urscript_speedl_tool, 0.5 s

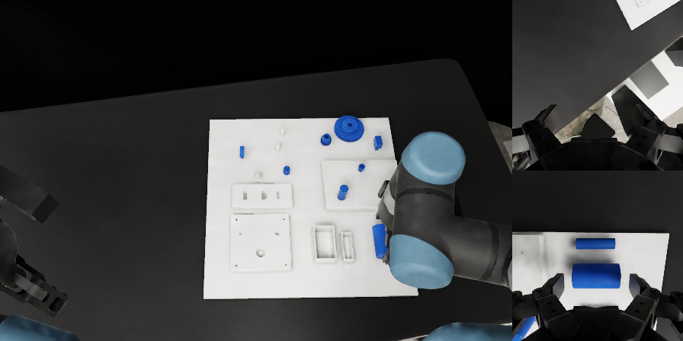R 234 854 328, 0 100 0, 2 0 -100, 76. L -270 584 164, 2 100 1, 86 -1 -50, 85. Camera 900, 0 88 48, 100 0 0

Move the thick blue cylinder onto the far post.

speedl(in_tool([0.000, 0.001, -0.002, 0.00, 0.00, 0.00]), a=5) # right
rq_move(147) # right
speedl(in_tool([0.000, 0.000, 0.000, 0.00, 0.00, 0.00]), a=5) # left
rq_move(0) # left
